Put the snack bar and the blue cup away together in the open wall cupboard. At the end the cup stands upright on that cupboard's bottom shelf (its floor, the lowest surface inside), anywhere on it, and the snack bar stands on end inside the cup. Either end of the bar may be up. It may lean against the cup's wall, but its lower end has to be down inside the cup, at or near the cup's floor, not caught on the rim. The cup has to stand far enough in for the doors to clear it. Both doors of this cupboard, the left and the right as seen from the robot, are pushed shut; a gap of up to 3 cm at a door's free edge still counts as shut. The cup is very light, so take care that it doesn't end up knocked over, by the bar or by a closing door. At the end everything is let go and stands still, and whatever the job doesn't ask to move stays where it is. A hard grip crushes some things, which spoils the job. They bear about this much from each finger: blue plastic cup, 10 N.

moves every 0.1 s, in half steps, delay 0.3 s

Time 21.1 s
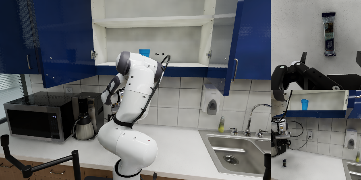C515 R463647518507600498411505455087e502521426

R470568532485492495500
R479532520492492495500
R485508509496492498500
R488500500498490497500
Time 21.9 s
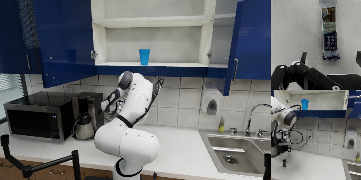C515 R456672528508598482411499455087e500547449

R500498496
R503496498
R505494497
R503494498
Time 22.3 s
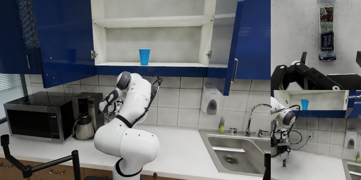C515 R454672527510598482413500451087e498547449

R500494496
R497496495
R497500495
R499502494
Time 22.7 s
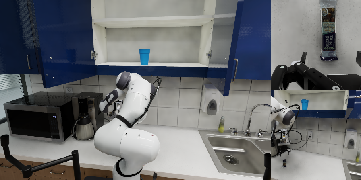C515 R455672528511598482413501451087e498547449

R499502494
R499502494
R500502496
hold
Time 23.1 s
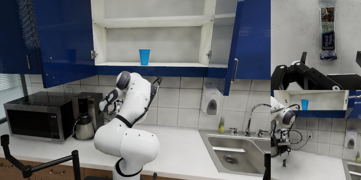C515 R455672528510598482413500451087e498546449

hold
hold
hold
R494526506500496500483
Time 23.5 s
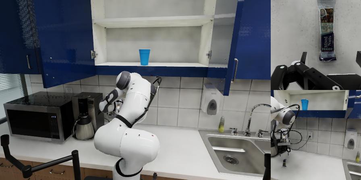C515 R455672527510598481413500451087e498546449

R488552512500494500483
R487568513500494500481
R483582518501494502492
R483582522501496502495
R488578526
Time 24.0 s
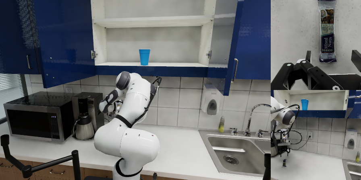C515 R455674526511598481413500450072e497547449

R492568529
R493558530505498501500
R493542530505498501500
R494530529506498499500
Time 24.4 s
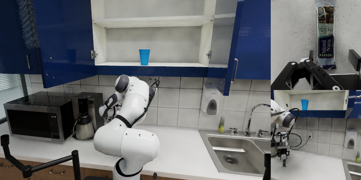C515 R454682525510597479414498449065e496552452

R493522527506496499500
R492520526506496499500
R494520525504498500460
R495520522503498498460
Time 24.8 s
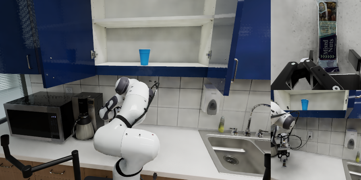C515 R454686526510597480414498449065e496555453

R495520519503498498460
R495516515502500499460
R495510508500500500460
R499506503500502500467
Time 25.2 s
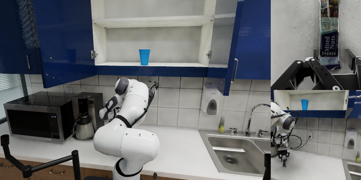C515 R453687527511598481414499448047e495556453

R501506497500502500467
R502506496500500500467
R501506495
R501504495
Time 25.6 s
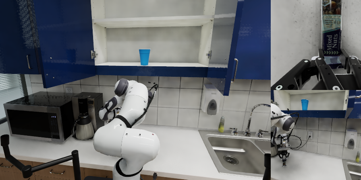C515 R452688529511598482415500448034e494557454

R501504495
R501504495
R501478495
R501452495
R501420495
R503386493
R504392491
R504412484
R505440474
R504460467492500502490
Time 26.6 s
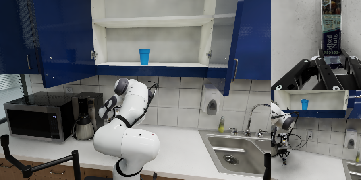C515 R452683531511598484415501448034e494556453

R504470467492500502490
R503470470493500504490
R503470477
R503474482
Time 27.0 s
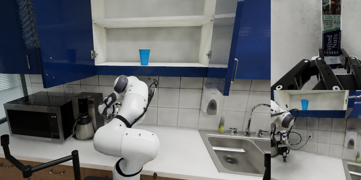C515 R452678532512598484415502448034e494552452

R503482489
R501492495
hold
R497506502
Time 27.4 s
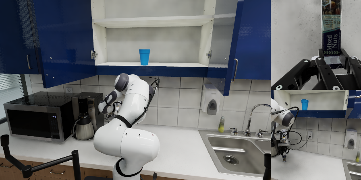C515 R453674529510598482414499448034e496549450

R498508504
R497506507
R497506507
R497506507
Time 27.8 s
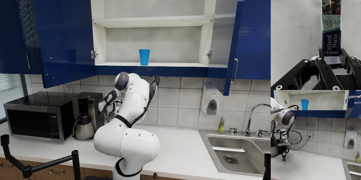C515 R453673528511598482415499448034e496548450

R497506507
R497506507
R497506507
R498504508
R498504508
R498502508
R497502507
R499500505
hold
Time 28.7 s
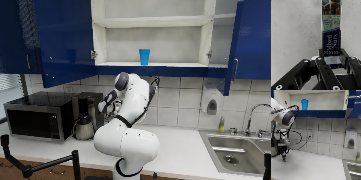C515 R453674528510598481415499448034e496548450

hold
hold
hold
hold
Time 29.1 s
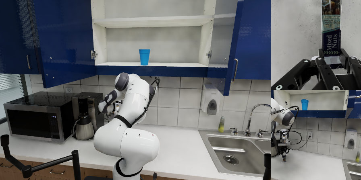C515 R453674529510598482414499448034e496548450

hold
hold
hold
R506480494506502499490
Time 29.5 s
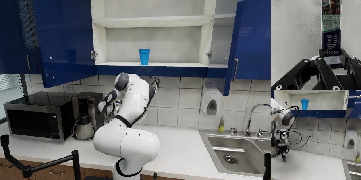C515 R453674529510598482415499448034e496548450

R511460487512504500490
R519418470523506503490
R532378448533510504490
R543340425540512504490
R553318402544516504490
R560312386546518503490
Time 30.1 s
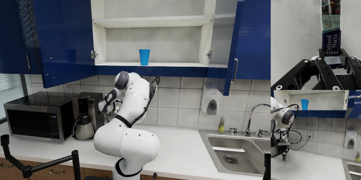C515 R451670531507599489415500448034e496544447

R565318376547518500490
R570326373546518498490
R572348379541516494490
R573388397532514487490
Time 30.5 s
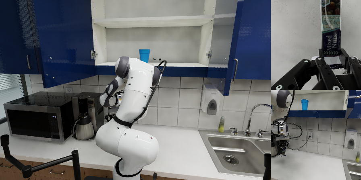C515 R453644528498599512412504453033e498522427

R579384407538516486490
R577370416542516488490
R576350421548516494490
R575334424550516498490
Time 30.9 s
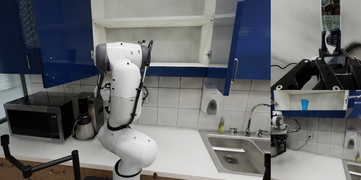C515 R456620518493595531409507460033e484506396

R572330426549516500490
R571336429548514501490
R570342434546514503490
R570346441545514505490
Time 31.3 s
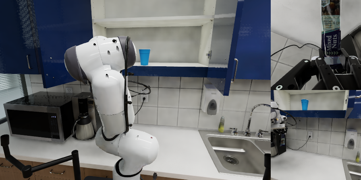C515 R464597511496585553406514469033e471506369

R569350449544514506490
R566352455544512506490
R565354461544512506490
R564356463544512506490
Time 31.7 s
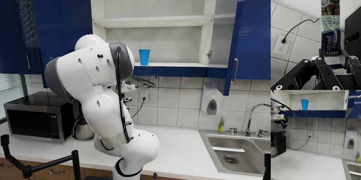C515 R473568506497569573404518479033e470512345

R562358467543512509490
R561358470543510509490
R559356474542510507490
R556350480542508507490
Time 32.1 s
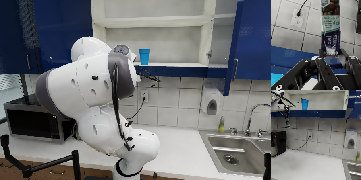C515 R482542502500548587402517490033e472518333

R555346487543508509490
R552344494543508509490
R551344507545510508490
R550342521545510508490
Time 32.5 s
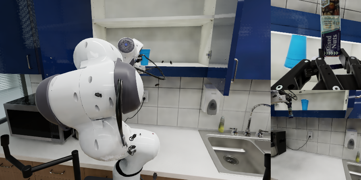C515 R492517497503526597401514499033e476522327

R547346546540508508490
R545348571535508507490
R541356594531508505490
R536362609530508503490
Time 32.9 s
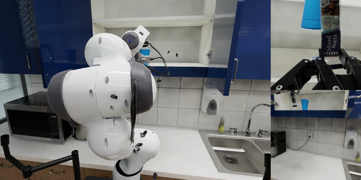C515 R500490495508501600401508508033e482520329

R525386607524506502490
R516408596522504501490
R507442569514502501490
R498466543507502500490
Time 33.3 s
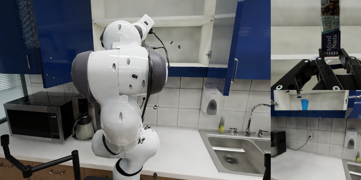C515 R507469503512484598401501512033e490512341

R491484524
R489490513
R489496509
R489500509
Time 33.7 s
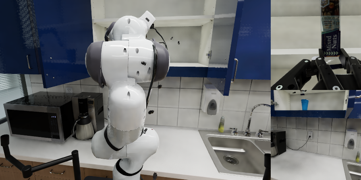C515 R510460512514477596401500514033e493507353

R491502508
R495502508
R500502504
R504500502
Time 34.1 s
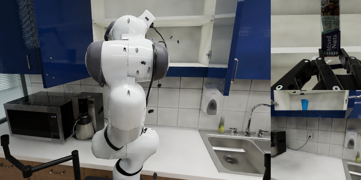C515 R509459512514477596401500514033e493507354

hold
hold
hold
hold
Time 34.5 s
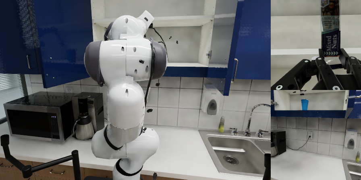C515 R509460513514477596401500514033e492506355

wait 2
R501504525
R504506549
R508508582497498499490
R513510607
R512512612494498501490
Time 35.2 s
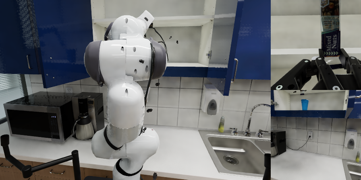C515 R509459514514477596401500515033e492506356

R511514610489500502490
R505520588480500503490
R502526569473498505490
R506532552465498507490
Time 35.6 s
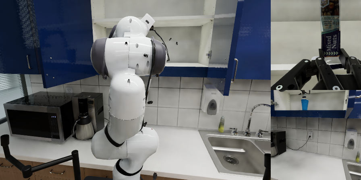C515 R511463526514480597401500514033e492504366

R505534544459498506490
R504540542455498506490
R503546543453498507490
R503552543453500507490
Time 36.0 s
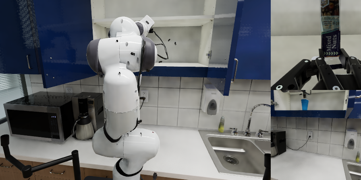C515 R512468537514493599401500514033e486503374

R502554546453500507490
R500556549453498507490
R499556552453498507490
R497548546461496505490
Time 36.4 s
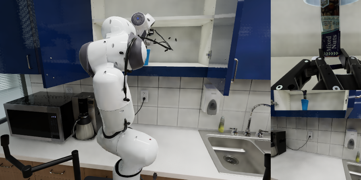C515 R513476543515518597401500515033e479504378

R493542539468496505490
R491538531477496505490
R486538523482496504490
R484538517485496502490
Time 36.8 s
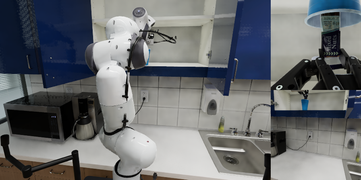C515 R515486549515539591401500516033e482504385

R481538511485496502490
R481526507488496500490
R480512503491496501490
R480502498495496499490
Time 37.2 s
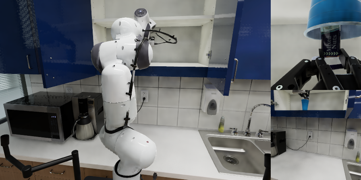C515 R516492553514547587401499516033e485504389

R479498496495496499490
R479500496495496499490
R479500496495496499490
R485500498497496499526
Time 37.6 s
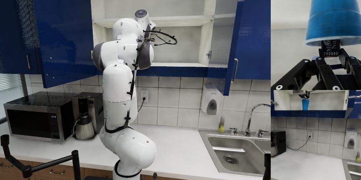C515 R516494554513550586401499516033e486504391

R490500499499496498526
R495500499499498498526
R497502499499498498518
R497502499499498498509
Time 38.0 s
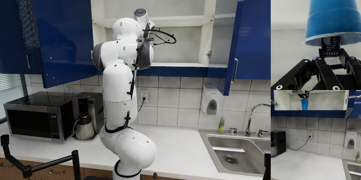C515 R514494554512551585401499515037e486504391

hold
hold
hold
hold
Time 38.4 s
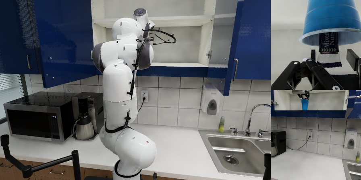C515 R514494554512551585401499515059e486504391

hold
hold
hold
R497492483
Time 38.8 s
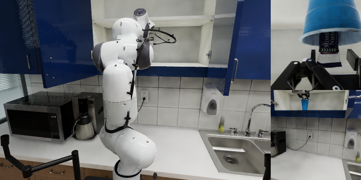C515 R514494554512551585401500514059e486504391

R495480465
R488470442
R486460422
R471460394505496501500
R461466374510492501500
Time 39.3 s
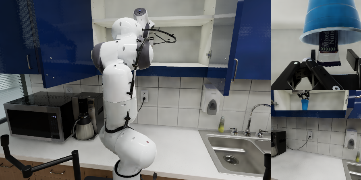C515 R514493553512551585401501513059e485504389

R442476350512490500500
R429484333513488499500
R410498328512490500500
R397512331510490501500
